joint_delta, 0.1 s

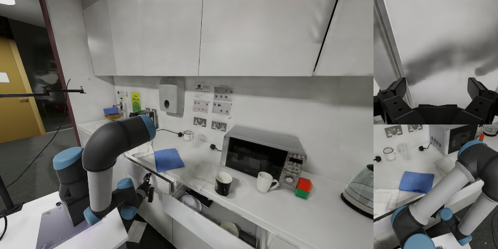R joints -269 -32 141 -128 -27 -69, 151 357 -103, -45 88 -15, 0 -17 -99, 85. Camera 774 -135 585, -51 80 -31, 84 55 3

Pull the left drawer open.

R493500501503492494499
